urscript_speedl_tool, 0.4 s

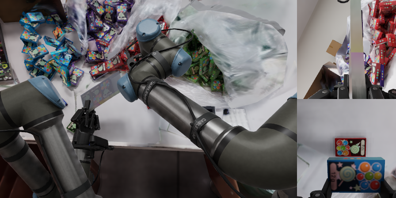R 34 899 502, 10 99 -3, -31 6 95, 70. L -224 891 403, 10 -9 99, 49 87 3, 23. Camera 1023, 0 90 43, 100 0 0

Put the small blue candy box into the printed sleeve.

speedl(in_tool([0.090, 0.017, -0.188, 0.16, -0.22, 0.00]), a=5) # right
rq_move(54) # right
speedl(in_tool([0.000, 0.000, 0.000, 0.00, 0.00, 0.00]), a=5) # left
rq_move(255) # left
